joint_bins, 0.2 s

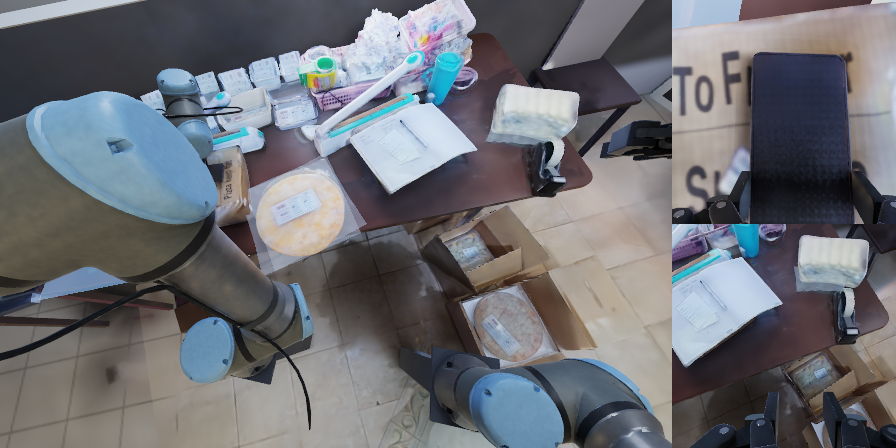R joints -72 -54 -110 -78 82 15, 374 -342 435, 50 0 -86, 1 -100 1, 38. L joints -56 -103 -113 -53 110 -75, 452 539 105, -17 32 -93, 94 34 -6, 76. Camera 81 -6 749, 38 14 -92, 17 -98 -8

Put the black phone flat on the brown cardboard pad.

128 128 128 128 128 128 110 128 127 127 129 128 128 103
